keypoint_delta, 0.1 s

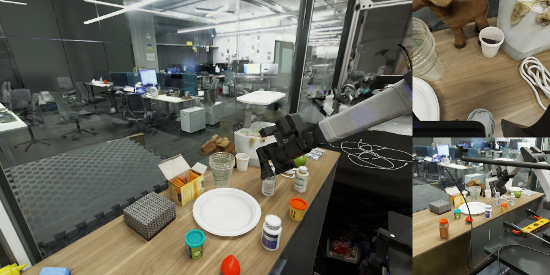R 221 395 620, -35 69 63, 88 0 48, 66. Camera 472, -1 36 93, 100 2 0

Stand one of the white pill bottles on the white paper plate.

R499501502495497500503497504
